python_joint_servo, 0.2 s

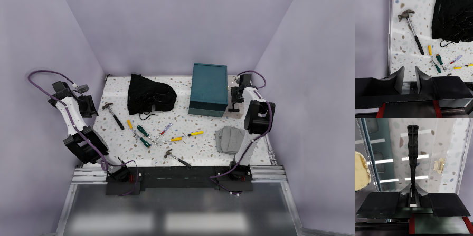R joints -9 117 87 -30 -1 -2, 466 -376 52, 49 -5 -87, -11 -99 0, 11. L joints 36 92 89 -67 16 20, 289 469 195, 43 -3 -90, 19 -97 12, 30. Camera -173 12 964, 49 0 -87, -1 -100 0
right.servo_j([-0.165, 2.049, 1.517, -0.521, -0.025, -0.041])
right.gripper.move(0.011)
left.servo_j([0.623, 1.604, 1.559, -1.164, 0.283, 0.355])
left.gripper.move(0.030)

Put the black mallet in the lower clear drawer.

right.servo_j([-0.169, 2.100, 1.511, -0.508, -0.020, -0.029])
right.gripper.move(0.000)
